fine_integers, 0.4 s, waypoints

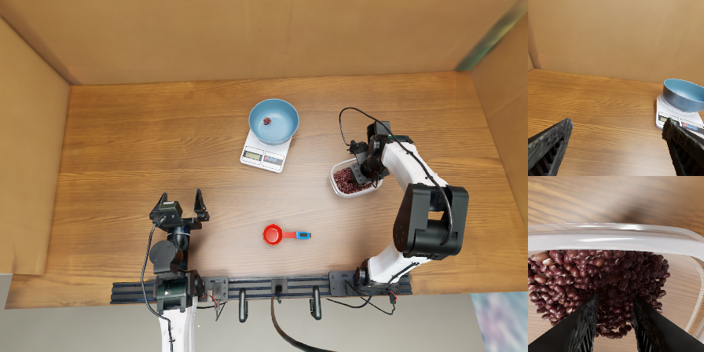R 315 -283 50, 1 0 -100, 27 -96 0, 31. L 245 256 185, 100 1 -9, 2 -99 10, 89. Camera 31 26 908, 34 0 -94, -4 -100 -2
31464,-28275,5049,31094,4347,86,3111,24454,25635,18501,22743,1262,20787,8880

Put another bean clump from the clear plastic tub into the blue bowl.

31295,-28179,3235,31211,4366,-226,3111,24454,25637,18531,22736,1258,20800,8880
